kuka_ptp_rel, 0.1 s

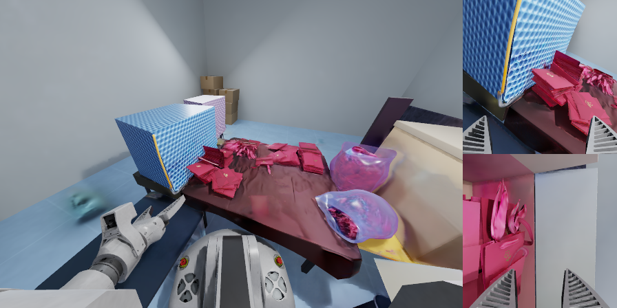R joints -103 17 51 -150 -120 -58 74, -236 -708 288, -35 -86 -37, -14 -34 93, 58. L joints 142 -16 -10 -167 -18 32 -11, 204 253 234, 92 -2 -39, 12 -94 32, 119. Base. Camera -115 25 661, 85 -3 -53, -2 -100 2

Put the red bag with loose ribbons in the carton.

END
